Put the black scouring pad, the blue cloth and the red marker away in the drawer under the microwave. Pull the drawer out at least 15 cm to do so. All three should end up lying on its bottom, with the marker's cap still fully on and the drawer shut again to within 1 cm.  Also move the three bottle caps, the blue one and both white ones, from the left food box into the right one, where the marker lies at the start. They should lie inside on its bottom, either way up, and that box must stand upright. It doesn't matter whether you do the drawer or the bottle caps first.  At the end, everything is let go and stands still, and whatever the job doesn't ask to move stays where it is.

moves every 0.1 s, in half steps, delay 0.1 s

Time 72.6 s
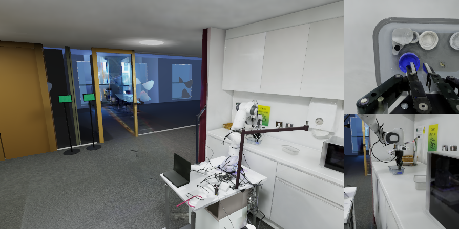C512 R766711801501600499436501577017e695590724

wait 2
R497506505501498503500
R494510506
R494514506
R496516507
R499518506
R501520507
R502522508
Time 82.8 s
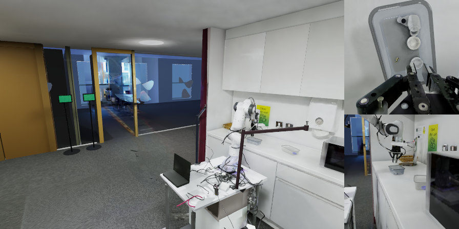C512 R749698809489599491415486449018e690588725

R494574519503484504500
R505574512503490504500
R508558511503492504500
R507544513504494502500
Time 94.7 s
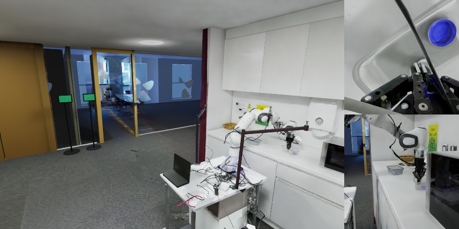C512 R825714734498600501464500407005e720604706

R531508497496498495512
R530504496496498495500
R527496496
R522498498
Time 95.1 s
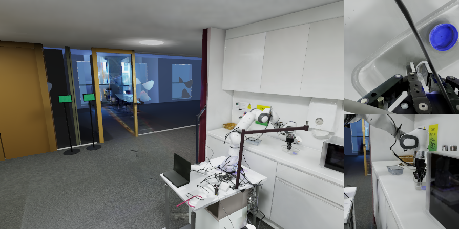C512 R828716734499600500465500406018e721605706

R514498499
R507498499
hold
R496498500
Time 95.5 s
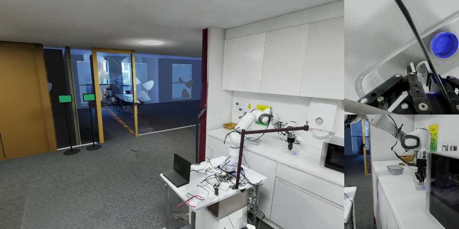C512 R830716734501600500465500406018e722606706

R493498501
R493498501
R493498501
R493498501
R494498499
R494498499
R494498499
R496498500
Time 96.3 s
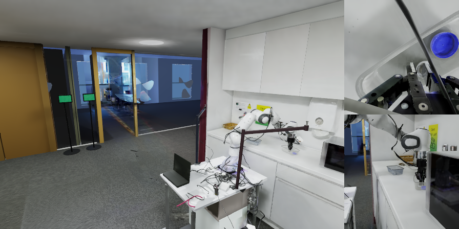C512 R830716734500600499465500406018e722606706

R496498500
R496466500
R496436500
R495392504
R493358510
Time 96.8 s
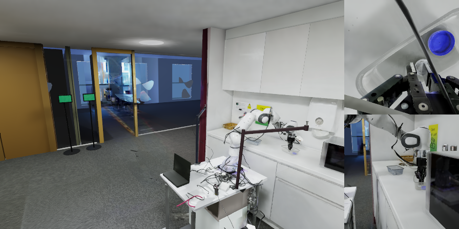C512 R829711733499600498465498406018e720604707

R469370531503520499500
R445398550505542498500
R418442571505560498500
R397476585504572500500
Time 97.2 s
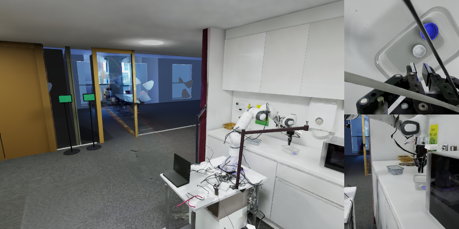C512 R825693738500600497450498413018e713598709

R382494588504578500500
R375498587504580497500
R377496584505582496500
R378494582503584495500
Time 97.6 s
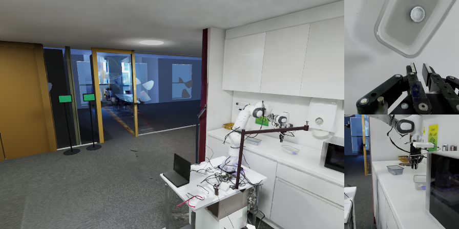C512 R809693753497600497421496439018e704593713

R381494581504584493500
R383494582504584493500
R384494580504584493500
R385494581504584493500
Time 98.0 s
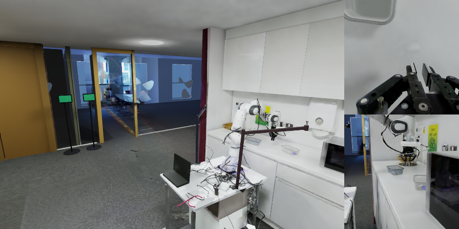C512 R792693766496600497403496478018e694588717

R388494580504584493500
R388496580505584491500
R390496581505584491500
R390496581505584491500
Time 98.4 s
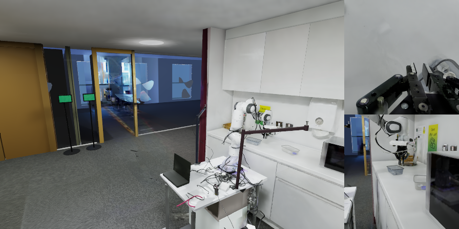C512 R775693780496600497402497520018e685585719

R390494581506584494500
R393494580506584494500
R404510571506578494500
R416526562506574494500
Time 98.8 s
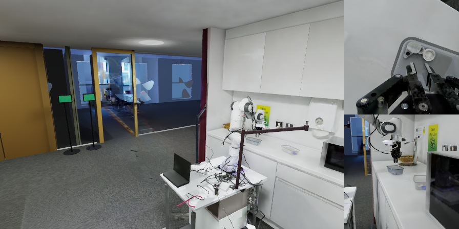C512 R757693794497600498421499562018e677584721

R443556542506550494500
R467580523505530496500
R486586508506514497500
R501588503505508498500
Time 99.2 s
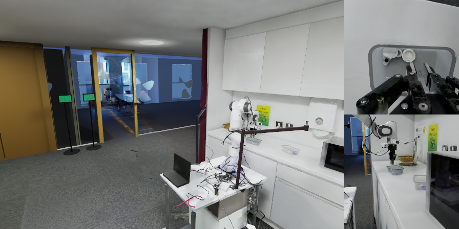C512 R750701798498600499432500574018e677584722

R507574504
R509560505
R510538507
R511520506
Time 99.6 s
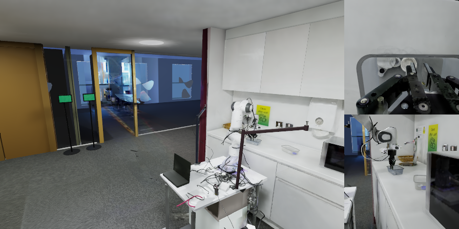C512 R750710798497600499434499575018e681585723

R509510505503500495500
R509504505503500495500
R509504505503500495500
R509504505503500495500
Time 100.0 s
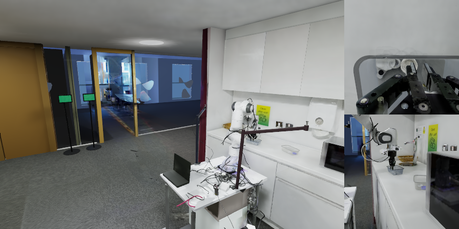C512 R750711798497600499434499575018e683586723

R505504503
R502504501
hold
hold
